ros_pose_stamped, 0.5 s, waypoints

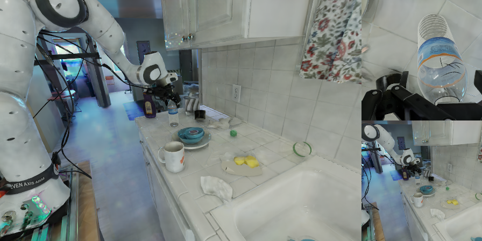R 658 249 140, 35 13 -93, -36 93 0, 87. Camera 217 -603 439, 46 80 -39, 85 -52 -7
pose: {position: {x: 0.6576, y: 0.2490, z: 0.1402}, orientation: {x: -0.181, y: 0.964, z: 0.033, w: 0.190}}
gripper: {position: 0.0874}

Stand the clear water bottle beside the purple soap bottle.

pose: {position: {x: 0.6588, y: 0.2493, z: 0.1401}, orientation: {x: -0.176, y: 0.965, z: 0.032, w: 0.190}}
gripper: {position: 0.0444}
